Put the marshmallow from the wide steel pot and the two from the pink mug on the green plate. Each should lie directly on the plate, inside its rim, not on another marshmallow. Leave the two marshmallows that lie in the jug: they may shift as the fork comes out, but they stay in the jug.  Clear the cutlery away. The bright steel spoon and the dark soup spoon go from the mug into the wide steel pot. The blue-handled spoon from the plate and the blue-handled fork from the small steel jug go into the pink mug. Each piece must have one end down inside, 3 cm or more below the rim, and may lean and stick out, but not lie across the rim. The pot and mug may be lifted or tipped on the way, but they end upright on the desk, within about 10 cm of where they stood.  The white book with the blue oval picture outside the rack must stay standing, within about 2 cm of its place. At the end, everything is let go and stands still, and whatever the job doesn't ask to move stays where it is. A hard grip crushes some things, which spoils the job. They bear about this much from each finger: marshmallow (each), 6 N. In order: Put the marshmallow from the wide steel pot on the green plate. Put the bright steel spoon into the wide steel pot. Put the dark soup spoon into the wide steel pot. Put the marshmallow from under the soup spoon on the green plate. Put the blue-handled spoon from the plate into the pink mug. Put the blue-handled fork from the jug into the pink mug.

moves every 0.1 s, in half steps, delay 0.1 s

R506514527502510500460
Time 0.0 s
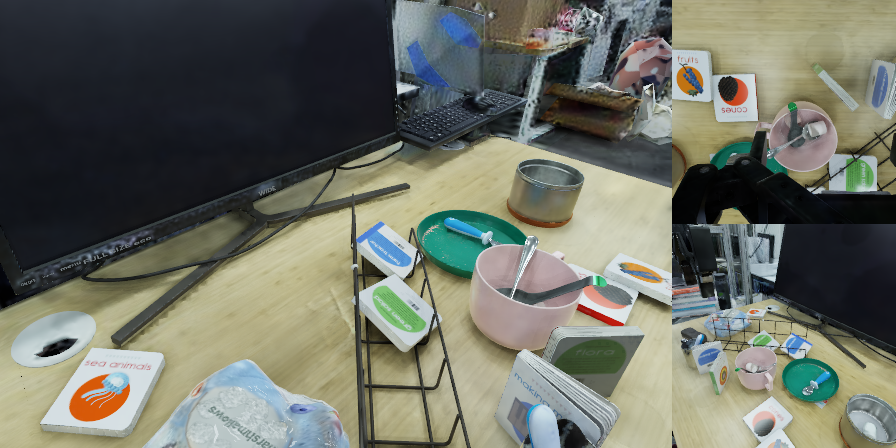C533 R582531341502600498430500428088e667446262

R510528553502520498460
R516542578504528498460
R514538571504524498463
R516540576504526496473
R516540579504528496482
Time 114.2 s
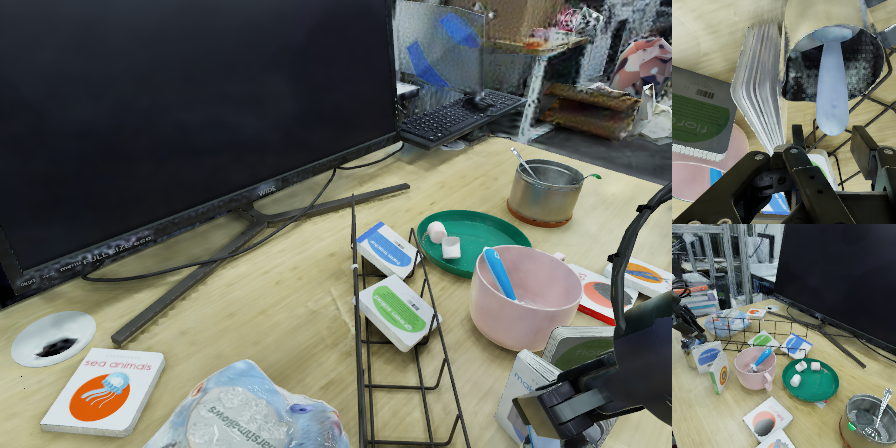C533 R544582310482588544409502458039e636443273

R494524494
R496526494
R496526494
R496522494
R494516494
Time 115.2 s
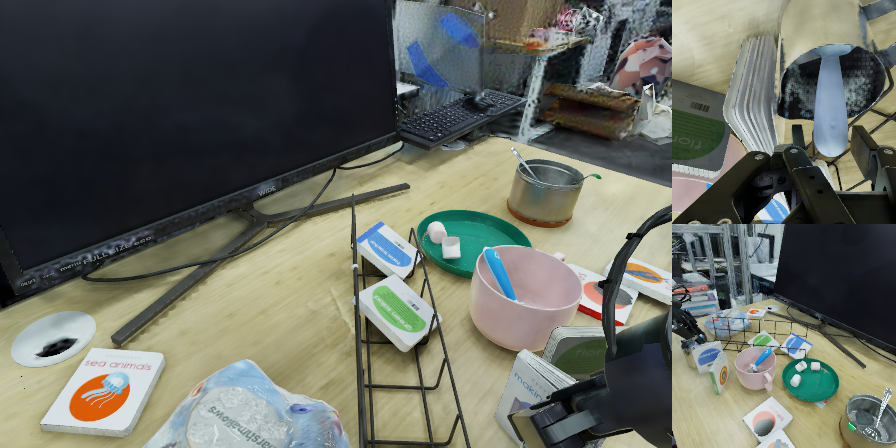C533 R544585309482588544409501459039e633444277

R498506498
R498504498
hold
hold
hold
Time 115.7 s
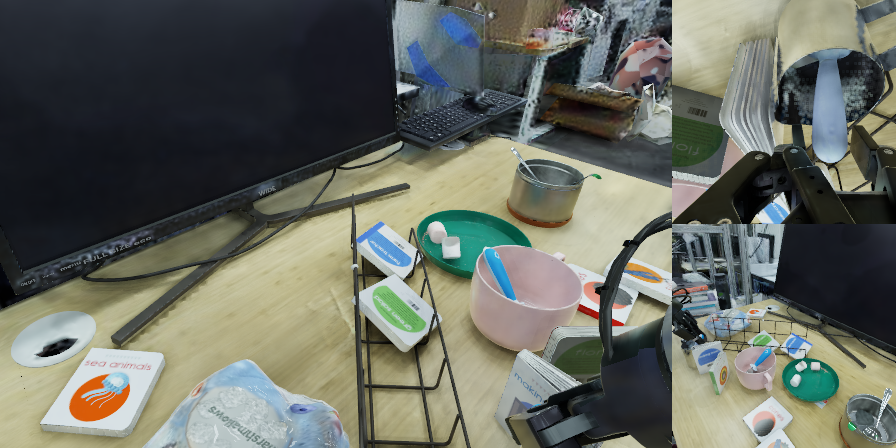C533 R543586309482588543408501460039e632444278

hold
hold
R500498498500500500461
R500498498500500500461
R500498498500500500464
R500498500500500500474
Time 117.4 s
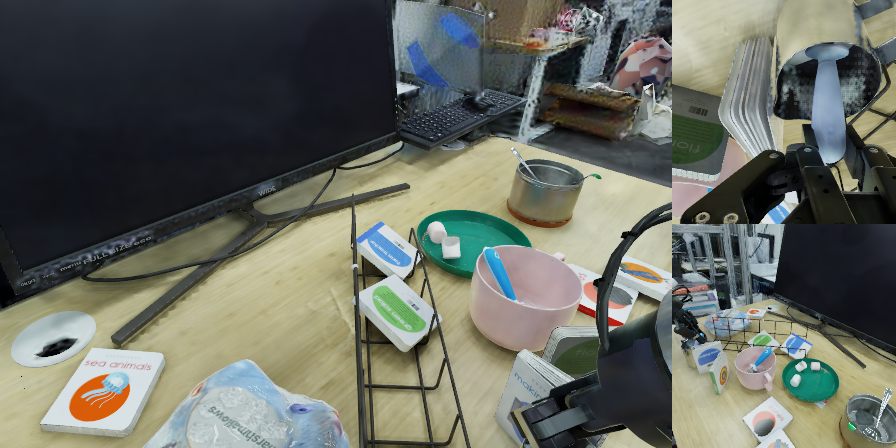C533 R543584309483589542408500461024e633444277

R494388524504494502490
R500374528506494502490
R517376543506498498490
R530384555
R538422571500502496490
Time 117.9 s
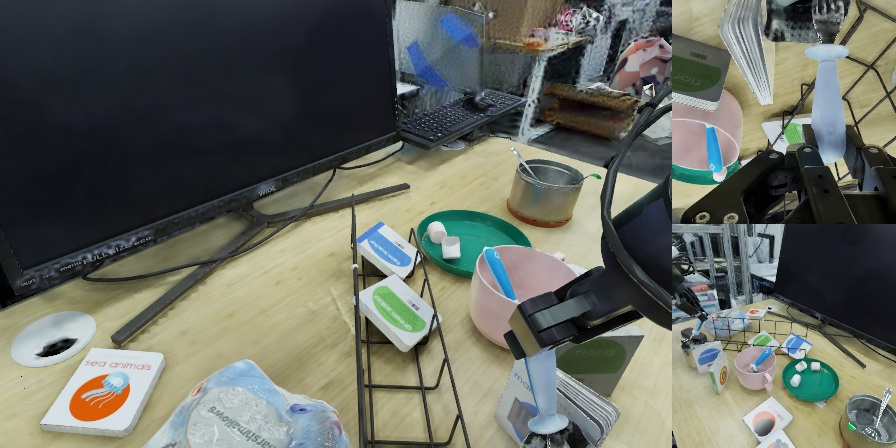C533 R539562316480589542408498461024e646443267

R544458582498502494490
R547488590496502494490
R540506571495502492490
R538512573495502492490
R534512577494502494490
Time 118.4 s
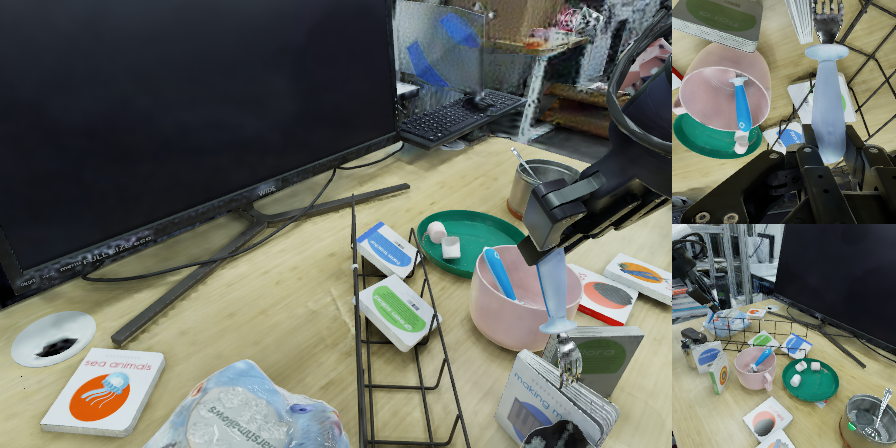C533 R545555330482589542407499463024e653443267

R535514587492502493490
R526514574492502495490
R522514578492502495490
R520514582492502497490
R521512592492502497490
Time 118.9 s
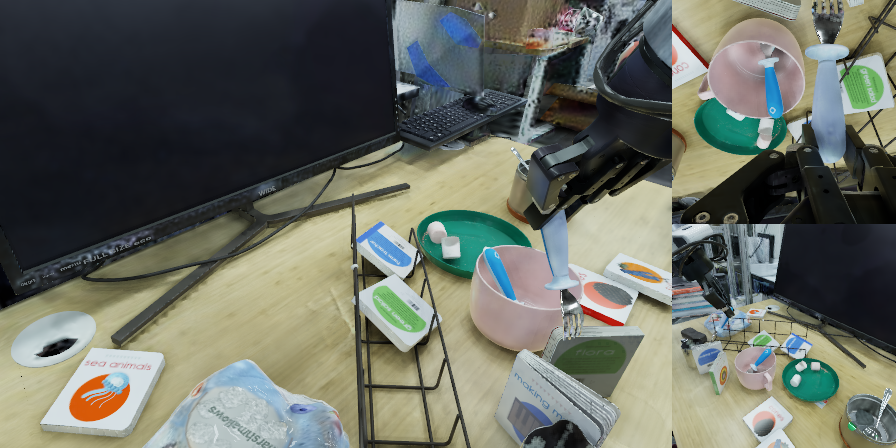C533 R551555344485590540406500466024e652443270

R516514579494500498490
R516514581494500496490
R515514583492502495490
R519514592492502495490
R516514581492502495490
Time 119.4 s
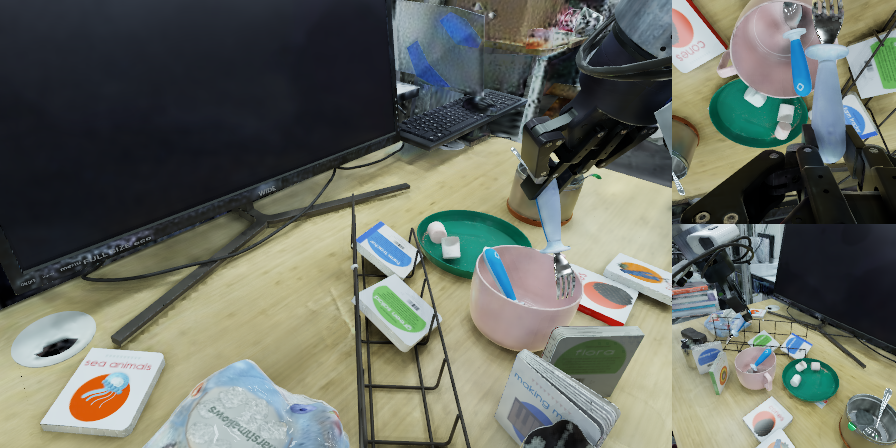C533 R555555359487592538405499468024e649442275

R514516575494500496490
R511516563494500496490
R510516557494500496490
R510514551
R508514545
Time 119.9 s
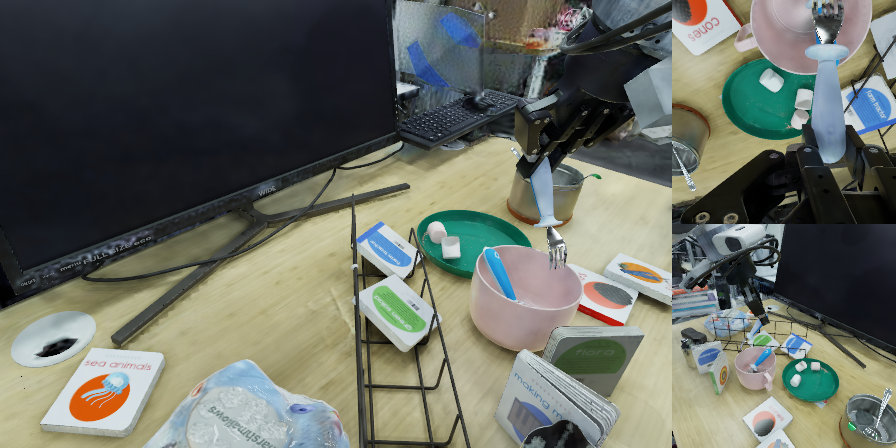C533 R558556369488593536405499470024e646442280

R509514539
R507514533496500498490
R508514531
R508512531
R508512531
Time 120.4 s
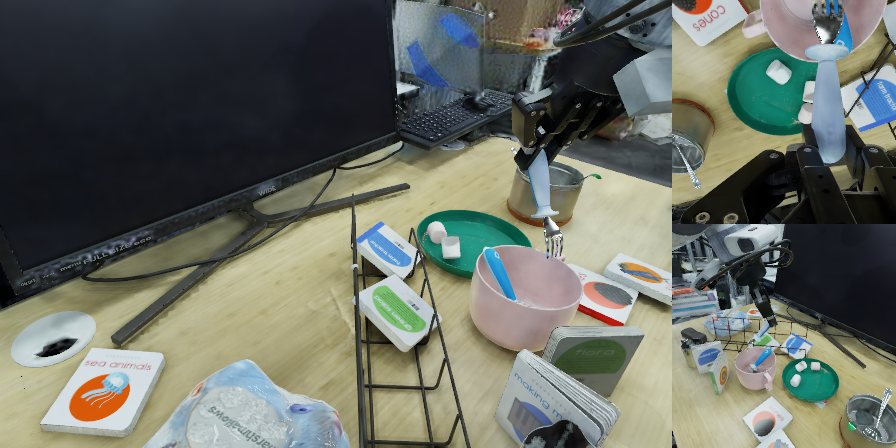C533 R559556374489593535404499471024e644442282

R506512527
R504514520
R503514516
R501514512
R501514512
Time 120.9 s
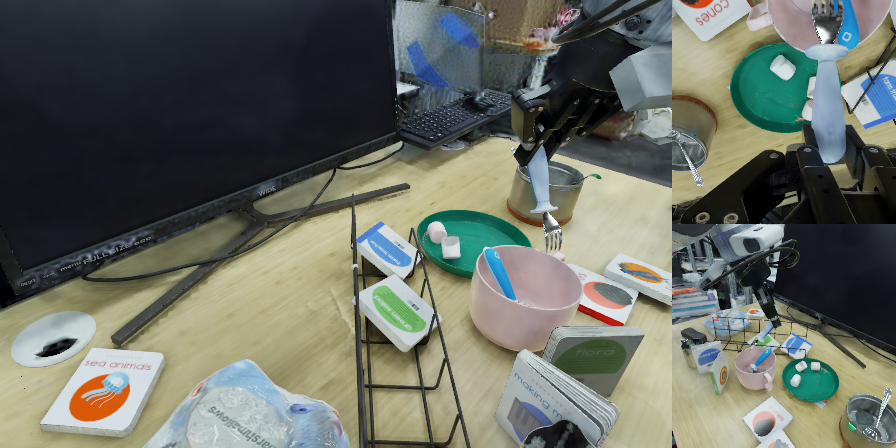C533 R560556376489593535404499471024e643442284

R501512512
R501512510
R499508508
R500504504
hold
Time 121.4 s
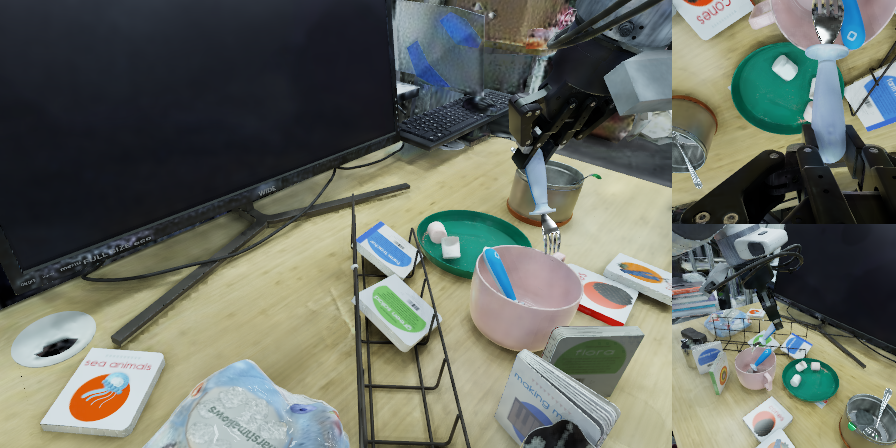C533 R560557377489593534404500470024e642442285

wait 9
R502528494
R503558490
R503564488
R505584488
R503592488
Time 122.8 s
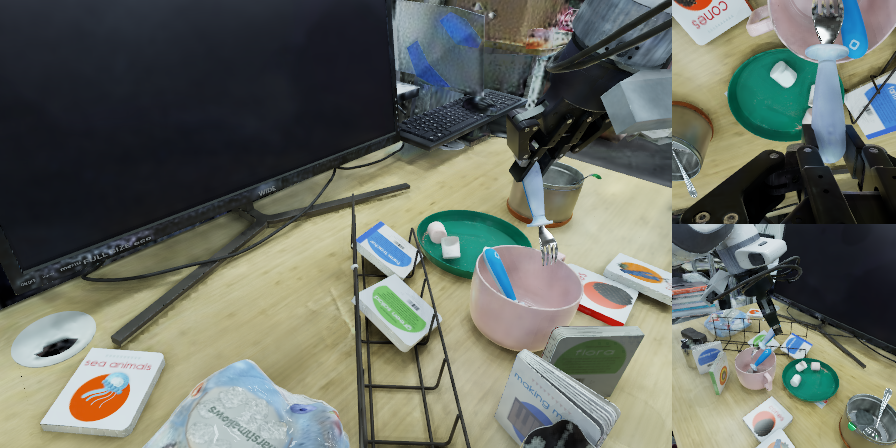C533 R560564376489593534405500469024e640443288

R503592488
R501588486
R499576488
R499564490
R499552490
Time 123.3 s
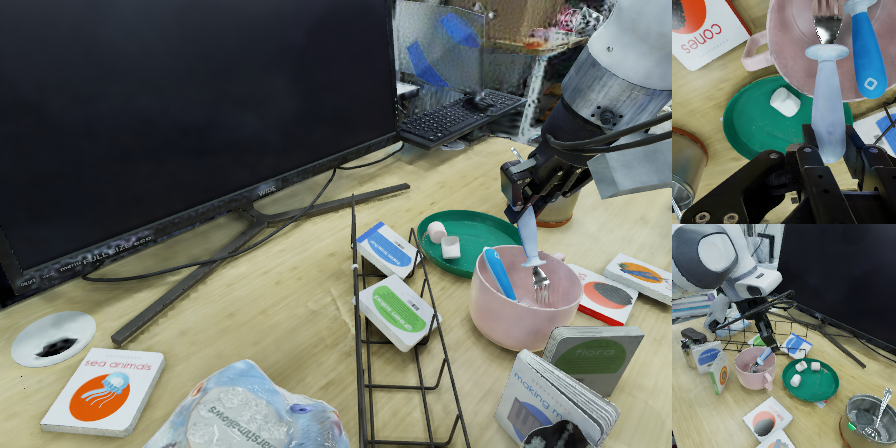C533 R561577375489593534405500469024e635445294

R499540492
R498534494
R498530496
R498528496
R498530498
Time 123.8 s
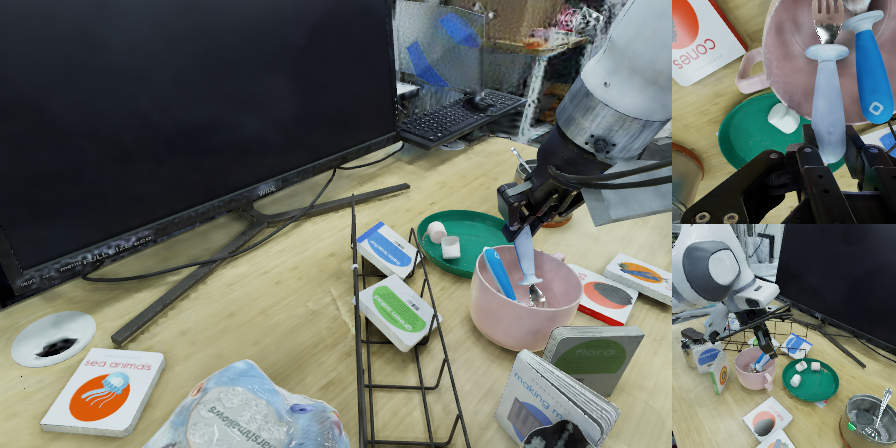C533 R561582374489593534405500469024e632446298

R498530498
R498528500
R498522500
R496516502
R494512504
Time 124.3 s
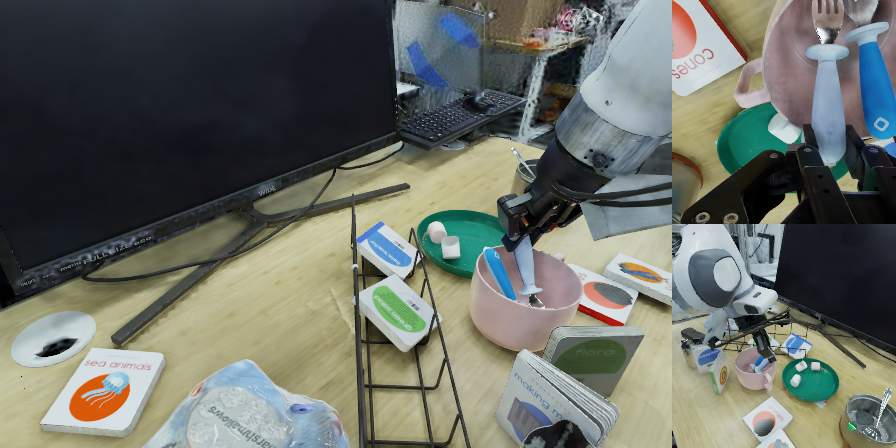C533 R562585373489594534405500469024e631447300

R494510504
R494510504
R496510502
R498508502
R498504500
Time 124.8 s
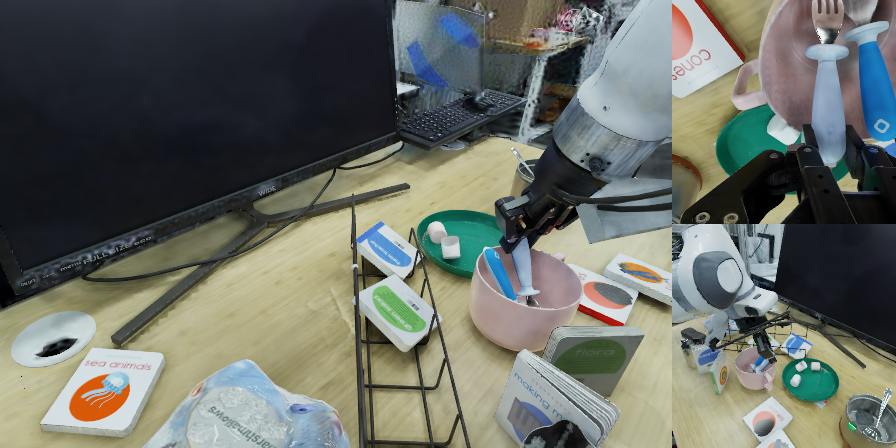C533 R561586373489593534405500470024e630447301

hold
hold
hold
hold
R500498498498500498514
R500498498498500498510
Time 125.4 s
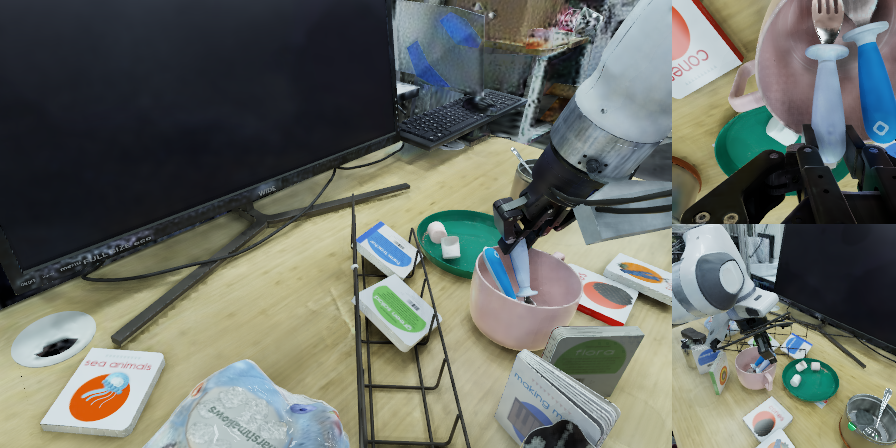C533 R561586373489593534404500470024e630447301

R500498498498500498510
hold
hold
hold
hold
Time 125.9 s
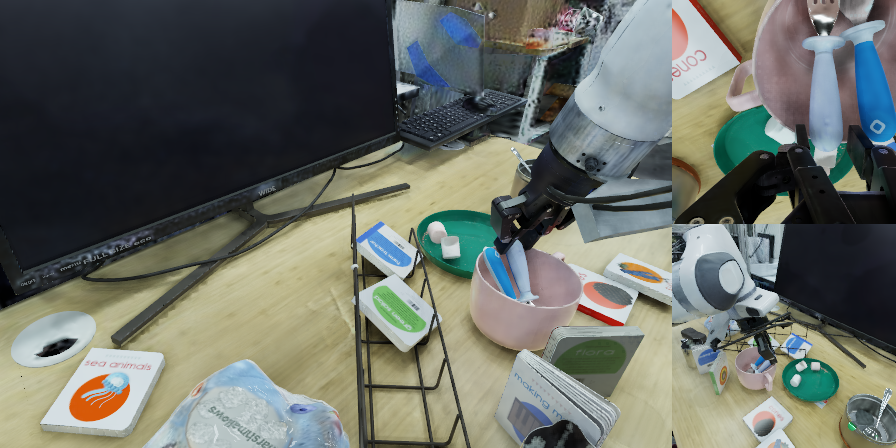C533 R561586373489594534404499471034e630447301

R504500498
R504500500
R504500500
hold
R502464500
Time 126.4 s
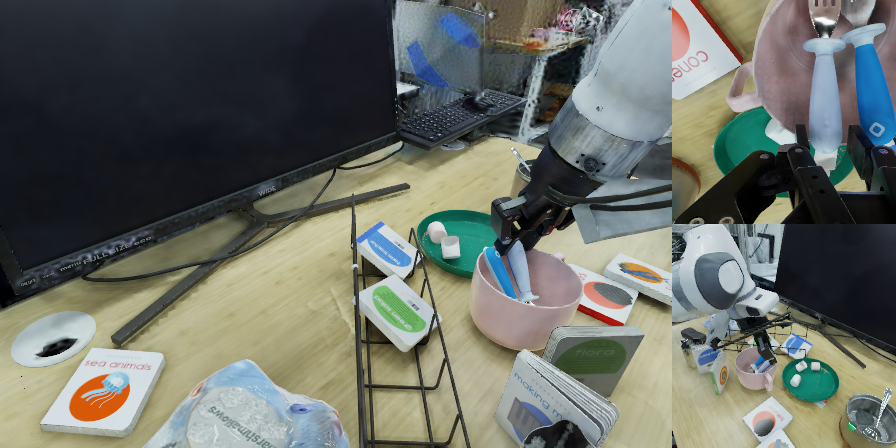C533 R561586373490594533405500470034e630447300

R502428500
R510396499
R520376496
R539372491
R551376484
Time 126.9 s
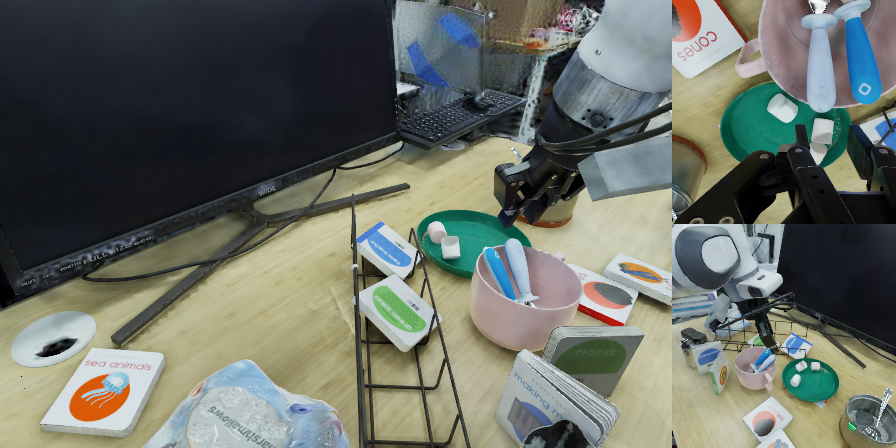C533 R561574374491594532404500471034e635444293

R546414482
R535450483
R523480486
R515498491
R510502497
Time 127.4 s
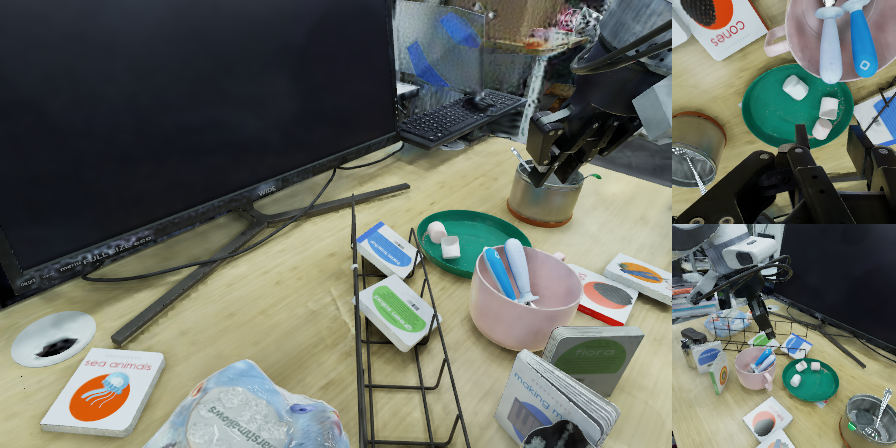C533 R566561373491594533405501470034e645442282

R508500499
R506498500
R502496500
R500496500
R498496500
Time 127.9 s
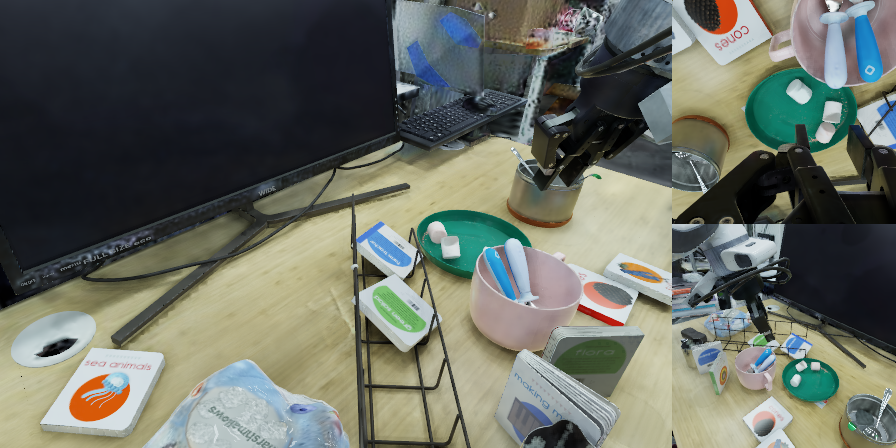C533 R567561372491594533404501471034e645442281

hold
hold
hold
hold
hold
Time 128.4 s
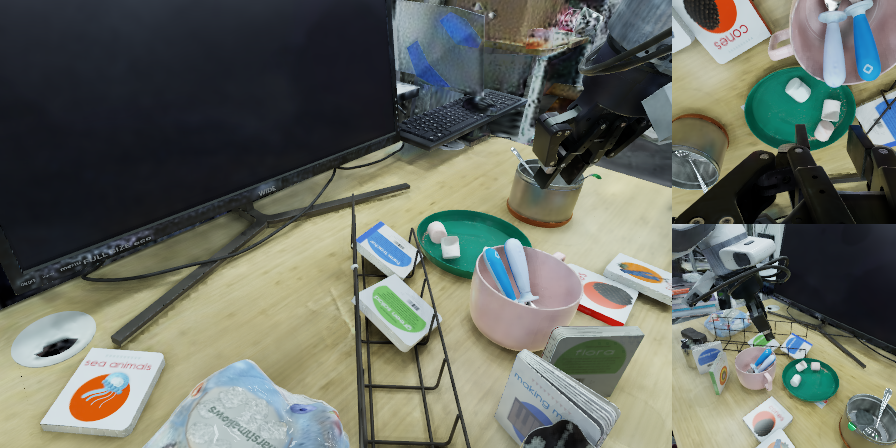C533 R567561372490594533404500470034e646442281

hold
hold
hold
hold
hold
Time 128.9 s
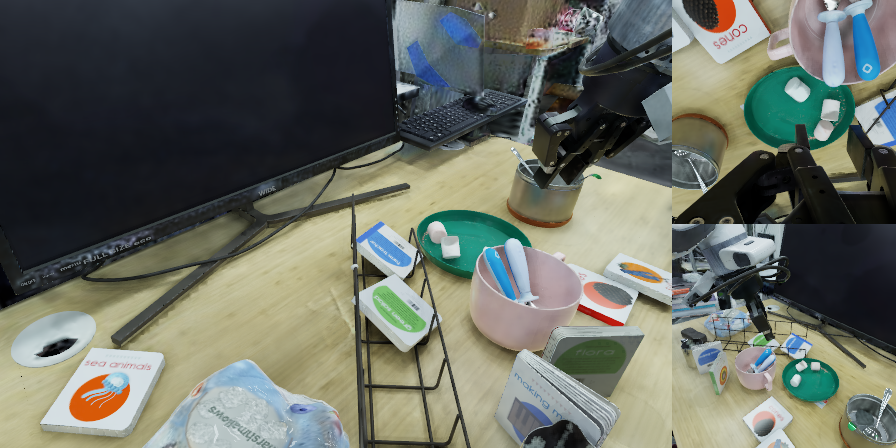C533 R567561372490594533405500470034e646442281

hold
hold
hold
hold
hold
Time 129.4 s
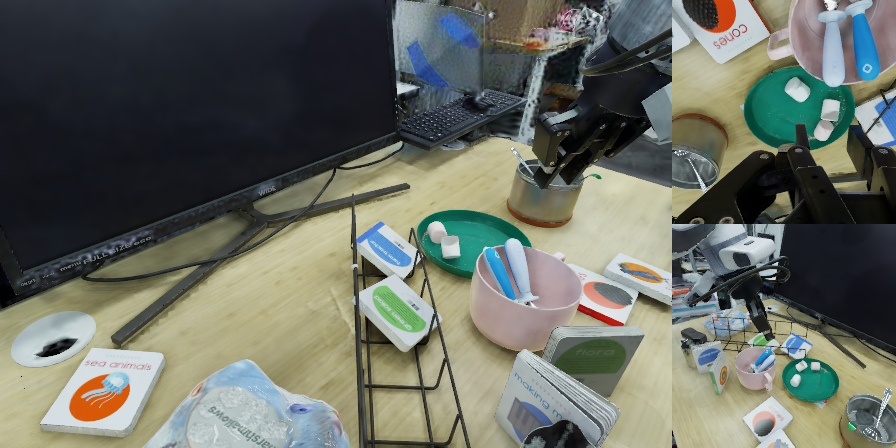C533 R567561372490594533405500470034e646442281

done
